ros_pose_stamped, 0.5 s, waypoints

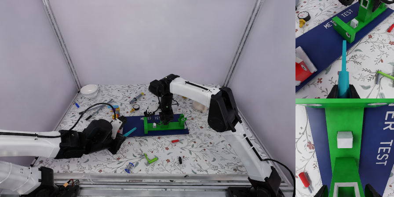R 345 -69 73, 1 0 -100, 100 7 1, 48. L 204 135 110, 61 -49 -63, -63 -78 0, 13. Camera -173 6 660, 77 2 -64, 1 -100 -2
right_pose: {position: {x: 0.3450, y: -0.0692, z: 0.0734}, orientation: {x: 0.681, y: 0.732, z: 0.004, w: 0.002}}
right_gripper: {position: 0.0482}
left_pose: {position: {x: 0.2043, y: 0.1354, z: 0.1095}, orientation: {x: 0.850, y: -0.302, z: 0.407, w: 0.142}}
left_gripper: {position: 0.0132}

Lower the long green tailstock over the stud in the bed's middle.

right_pose: {position: {x: 0.3497, y: -0.0686, z: 0.1329}, orientation: {x: 0.687, y: 0.726, z: 0.032, w: -0.015}}
right_gripper: {position: 0.0489}
left_pose: {position: {x: 0.2118, y: 0.0338, z: 0.0961}, orientation: {x: 0.877, y: -0.072, z: 0.474, w: 0.032}}
left_gripper: {position: 0.0000}
